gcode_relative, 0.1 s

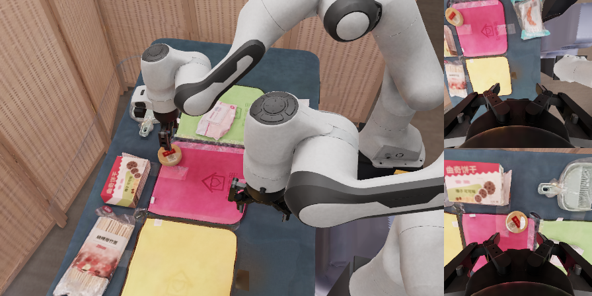R 654 -51 104, 0 1 -100, 11 -99 -1, 85. L 325 245 297, -2 -1 -100, -100 1 2, 85. Camera 310 639 1036, 15 -58 -80, -97 -23 -1

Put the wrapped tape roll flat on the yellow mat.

T1 G91 G1 X1.3 Y0.8 Z-2.5 A-0.1 B0.0 C1.0 S84.9
